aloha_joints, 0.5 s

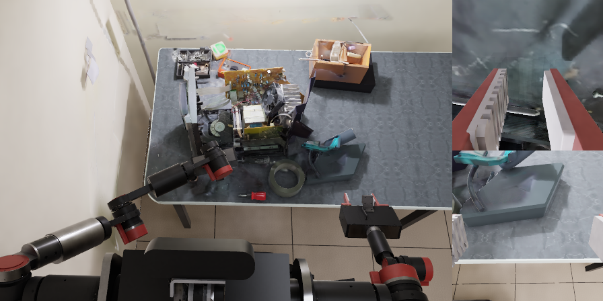R joints 66 -70 -70 -135 27 64 1, 308 -415 201, 76 -2 -65, -1 -100 2, 70. L joints -124 -119 149 -41 -10 75 104, 452 7 34, 15 -5 -99, -25 96 -8, 19. Camera -39 -47 1383, 38 2 -92, 2 -100 -1
[-2.161, -2.069, 2.597, -0.713, -0.172, 1.314, 1.819, 0.27, 1.149, -1.215, -1.217, -2.352, 0.463, 1.125, 0.021, 1.00]

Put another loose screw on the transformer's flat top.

[-2.173, -2.064, 2.600, -0.665, -0.185, 1.304, 2.042, 0.27, 1.149, -1.215, -1.217, -2.352, 0.463, 1.125, 0.021, 1.00]
